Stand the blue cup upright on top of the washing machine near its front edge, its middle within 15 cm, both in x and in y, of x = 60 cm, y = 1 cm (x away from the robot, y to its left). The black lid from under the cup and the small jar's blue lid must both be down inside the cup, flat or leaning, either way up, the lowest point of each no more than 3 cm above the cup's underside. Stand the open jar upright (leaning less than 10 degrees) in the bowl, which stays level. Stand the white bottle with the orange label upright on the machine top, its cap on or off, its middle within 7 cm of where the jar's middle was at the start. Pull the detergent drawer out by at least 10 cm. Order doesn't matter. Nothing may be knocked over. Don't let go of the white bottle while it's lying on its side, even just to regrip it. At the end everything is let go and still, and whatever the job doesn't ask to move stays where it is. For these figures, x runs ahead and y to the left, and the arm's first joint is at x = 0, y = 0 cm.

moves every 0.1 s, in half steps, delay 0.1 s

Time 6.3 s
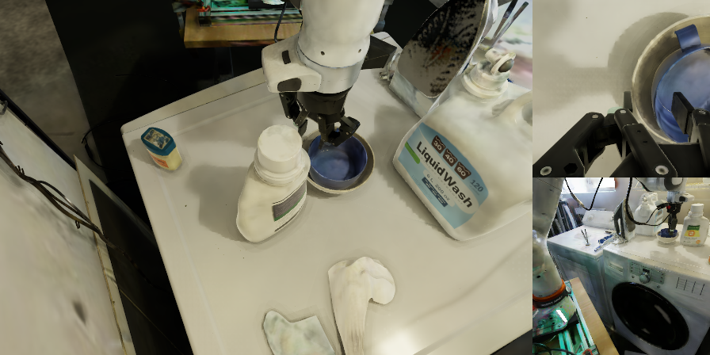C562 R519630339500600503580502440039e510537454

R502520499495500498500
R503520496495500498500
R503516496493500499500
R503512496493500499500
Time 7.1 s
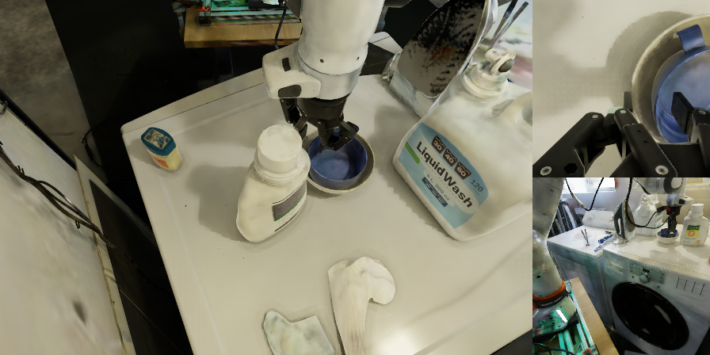C562 R520633338500600502580501440039e510537454

hold
R500498504
R501494506
R501494506
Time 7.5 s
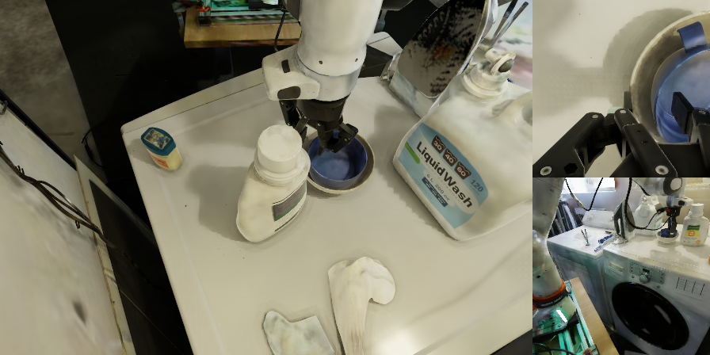C562 R519634338500600500580500440039e510537454

R500496504
hold
hold
hold
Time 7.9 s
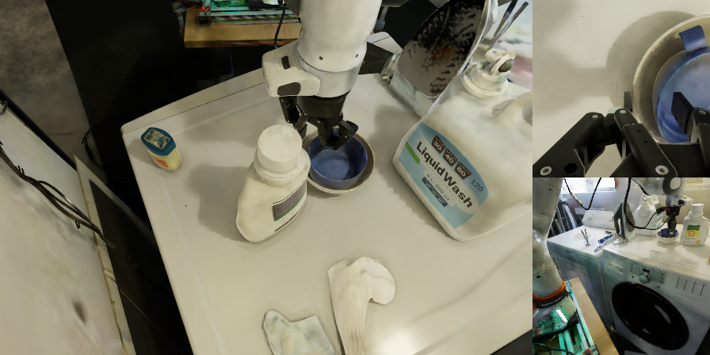C562 R519633339500600500580500440039e510536455

hold
R501500497500500500462
R501500497500500500462
R501500497500500500465
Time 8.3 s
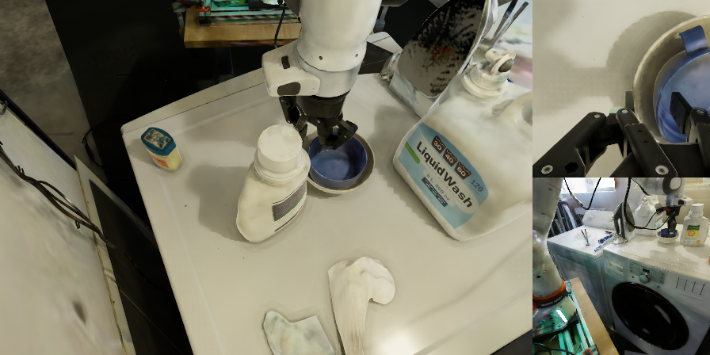C562 R519633339500600500580500440031e510536455

R501500497500500500474
R501500497500500500483
R501500497500500500493
hold
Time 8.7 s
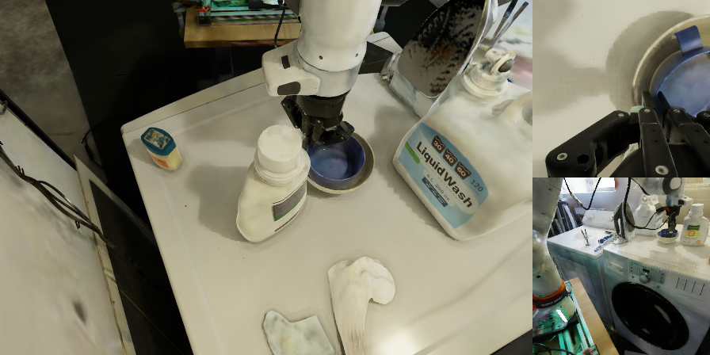C562 R519633339500600500580500440004e510536455

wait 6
R502484499
R502464499500498500497
R499428503
R498396508502494499497
R484394534502492499497
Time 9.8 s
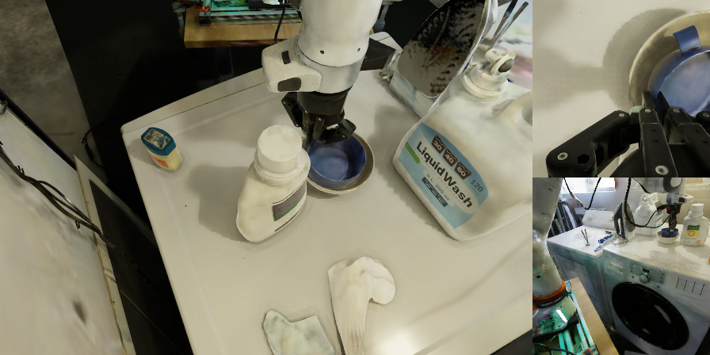C562 R519629338500600499580499440004e510535456

R470404558502492499497
R461428571502492499497
R451458589504492498497
R443480600504490500497
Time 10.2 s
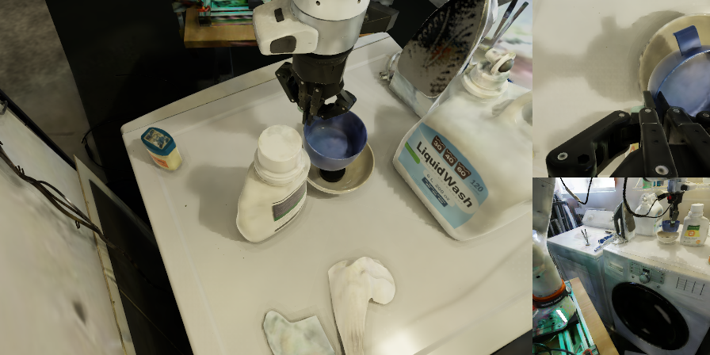C562 R516616341500600498581499441003e509530461

R441492605504490500497
R434494596502490499497
R428494585497490499497
R422494575496490497497
